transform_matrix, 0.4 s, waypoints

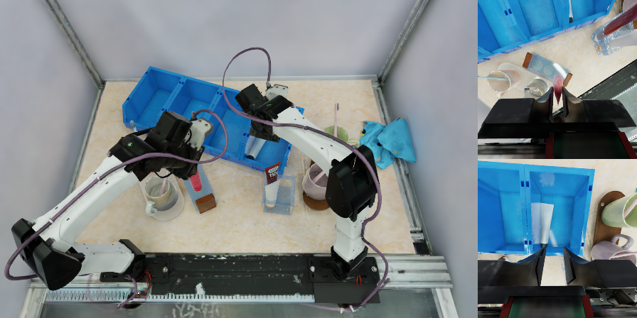R 384 -94 158, 57 -19 -80, -31 -95 0, 40. L 235 125 211, 45 -34 -83, -60 -80 0, 18. Camera -159 -26 964, 49 2 -87, 0 -100 -3
right matrix: 0.762 -0.313 0.567 0.384 -0.252 -0.950 -0.186 -0.094 0.597 -0.001 -0.802 0.158; gripper: 0.040
left matrix: 0.667 -0.598 0.445 0.235 -0.494 -0.802 -0.337 0.125 0.558 0.005 -0.830 0.211; gripper: 0.018

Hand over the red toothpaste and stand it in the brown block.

right matrix: 0.780 -0.406 0.477 0.385 -0.340 -0.914 -0.223 -0.099 0.526 0.011 -0.851 0.142; gripper: 0.039
left matrix: 0.667 -0.596 0.447 0.235 -0.492 -0.803 -0.337 0.125 0.560 0.005 -0.829 0.211; gripper: 0.000
